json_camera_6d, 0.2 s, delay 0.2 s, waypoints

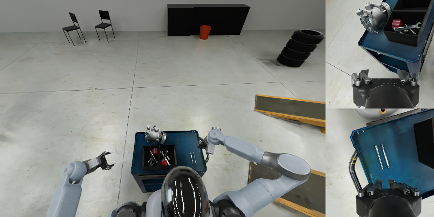R 298 321 1085, -12 48 87, -96 -29 3, 17. L -361 361 959, 29 14 95, 46 85 -27, 78. Camera 1158, -1 -68 -74
{"right": {"position": [0.298, 0.321, 1.085], "rotation": [-0.263, 0.828, -0.495, -0.958, -0.286, 0.030], "gripper": 0.017}, "left": {"position": [-0.361, 0.361, 0.959], "rotation": [0.840, -0.510, -0.186, 0.456, 0.849, -0.267], "gripper": 0.078}}

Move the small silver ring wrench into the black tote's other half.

{"right": {"position": [0.368, 0.297, 1.072], "rotation": [-0.447, 0.698, -0.560, -0.876, -0.468, 0.116], "gripper": 0.018}, "left": {"position": [-0.271, 0.353, 0.979], "rotation": [0.971, -0.059, -0.233, -0.021, 0.945, -0.328], "gripper": 0.053}}
